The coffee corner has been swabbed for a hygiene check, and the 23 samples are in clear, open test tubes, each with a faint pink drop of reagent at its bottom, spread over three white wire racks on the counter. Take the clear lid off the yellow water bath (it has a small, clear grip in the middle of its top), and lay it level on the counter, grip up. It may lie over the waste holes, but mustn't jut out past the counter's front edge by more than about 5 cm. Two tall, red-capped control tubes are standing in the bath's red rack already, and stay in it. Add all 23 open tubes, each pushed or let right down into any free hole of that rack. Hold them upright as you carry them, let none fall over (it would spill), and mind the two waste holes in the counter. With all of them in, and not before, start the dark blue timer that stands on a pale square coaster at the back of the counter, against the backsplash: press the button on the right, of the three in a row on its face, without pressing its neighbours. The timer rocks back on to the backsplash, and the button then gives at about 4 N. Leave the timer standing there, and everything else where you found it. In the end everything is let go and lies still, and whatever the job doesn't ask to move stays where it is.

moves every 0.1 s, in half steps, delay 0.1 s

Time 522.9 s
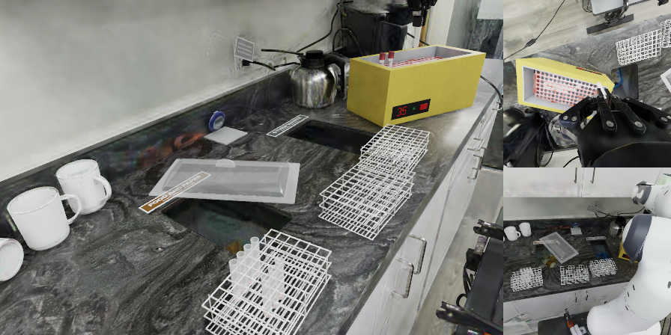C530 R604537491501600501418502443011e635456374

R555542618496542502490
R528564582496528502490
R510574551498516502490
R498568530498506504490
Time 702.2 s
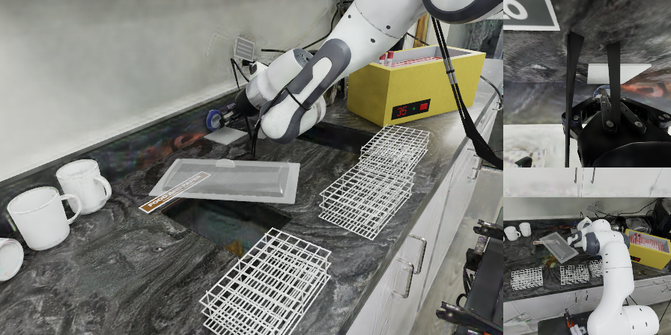C530 R470597491437560549438500421000e585510403

hold
hold
hold
hold
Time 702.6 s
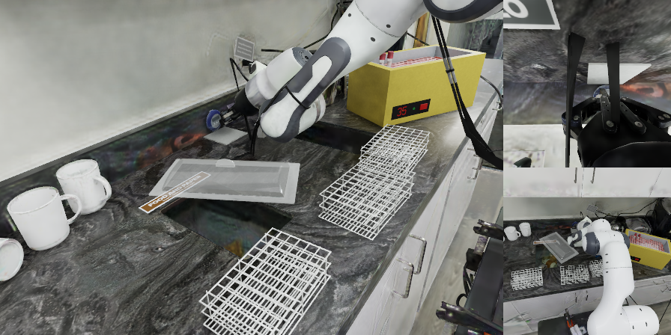C530 R470597491437561549438500421000e585510403

R498496504
R494494506
R493492511
R491490513
R489488515
R489486519
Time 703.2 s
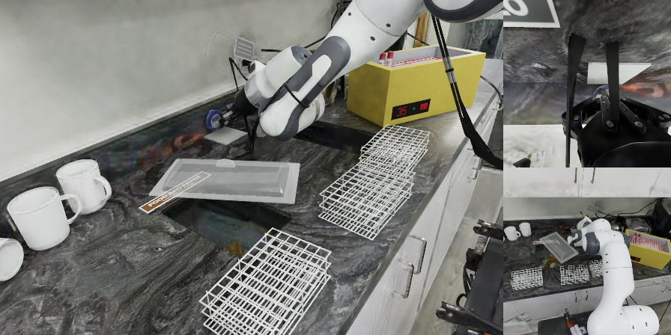C530 R470597491438562548438500421000e585510403

R487486519
R486484521
R486484521
R486484521
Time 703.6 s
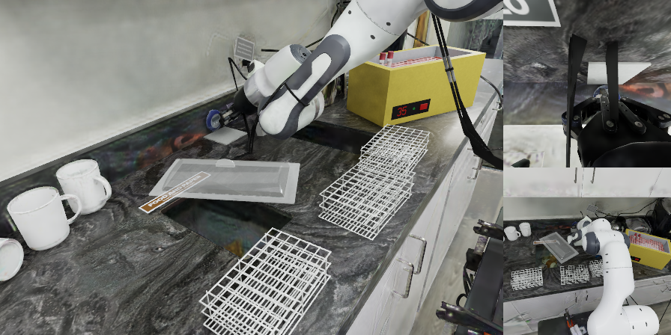C530 R470597491438563548439500421000e585509403

R486484521504500506500
R486484521504500506500
R486484521504500506500
R486484521504500506500
R486484521504500506500
R486484521504500506500
R489486517504500506500
R493490511504500506500
R496492506504500506500
R500496500504500506500
R504498498504500506500
R506500496504500506500
R510502493504500506500
R511504491
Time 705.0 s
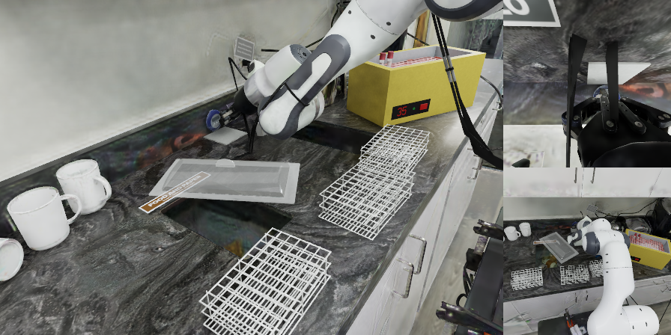C530 R470597491438562548439500421000e585509403

R515504489
R517504487
R521504484
R525506482
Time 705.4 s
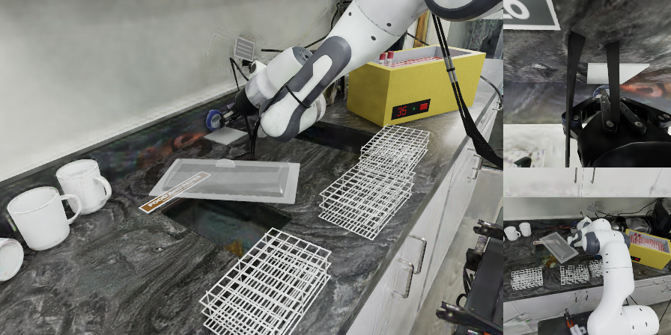C530 R471597491437561549439500421000e585509403

R542496469
R555486458
R574472446500502498540
R588462437498502498540
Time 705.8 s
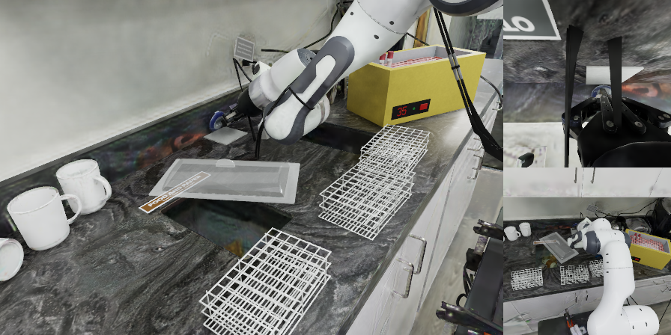C530 R473596488436560549439500421001e586506402

R590462437498502498536
R588466439498502498528
R578474446496502498519
R571480455496502498511
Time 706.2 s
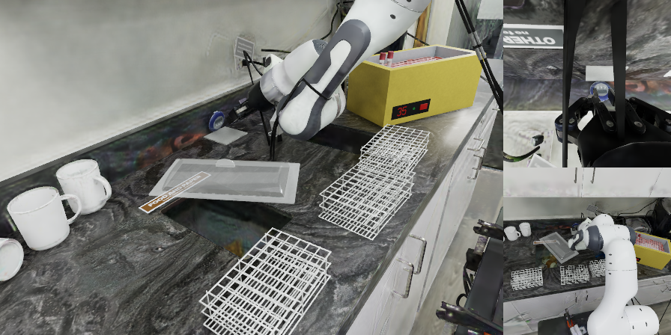C530 R480590482436560549439501421033e589496399

R559486463
R552488468
R544492473
R538494475
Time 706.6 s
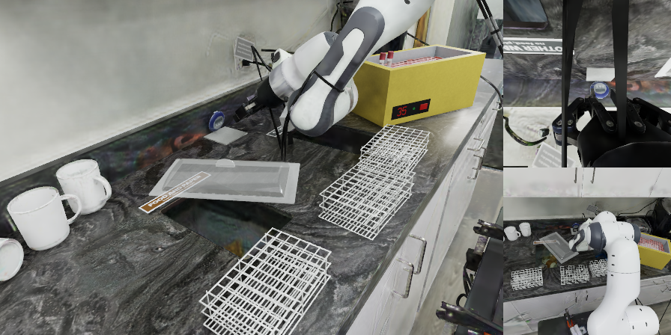C530 R486588479437561549439501421040e592490397

R533496480
R531496482
R527496484
R523498486
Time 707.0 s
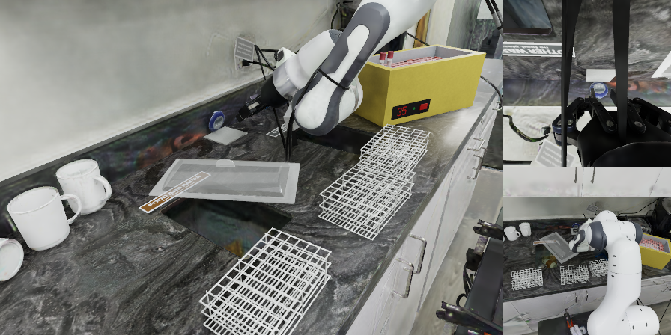C530 R488587477438561549439501421040e593488396

R521498488
R519500491
R519500491
R519500491
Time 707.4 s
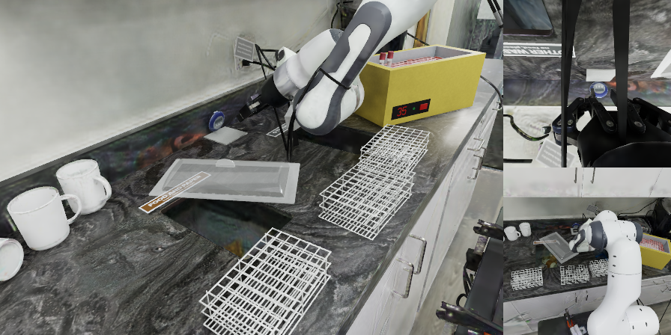C530 R488587477438561549439501421040e593487396

R517500491
R511500491
R506498494
R500498496
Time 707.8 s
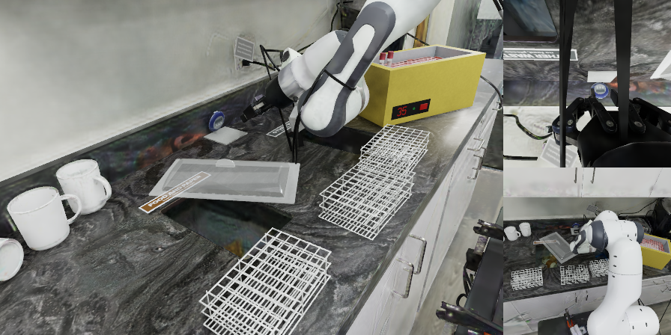C530 R491587476438561549438501421040e594486396

R496498498
R496500500
hold
hold
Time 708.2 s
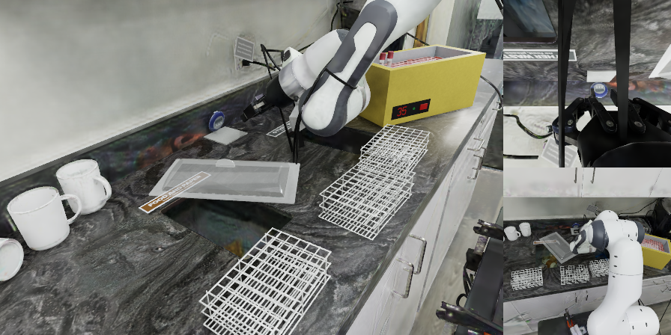C530 R491587475437561549438500421040e594486396

hold
hold
hold
hold
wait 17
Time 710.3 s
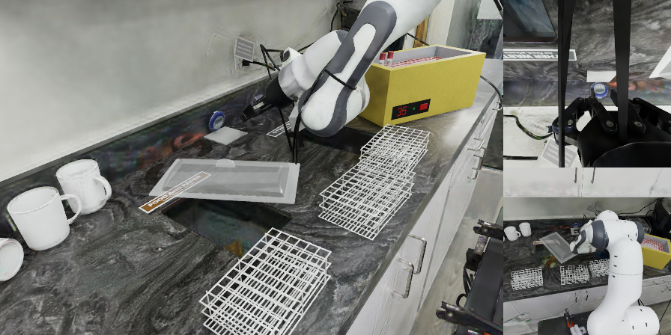C530 R491587476437561549438500421040e594486396

done
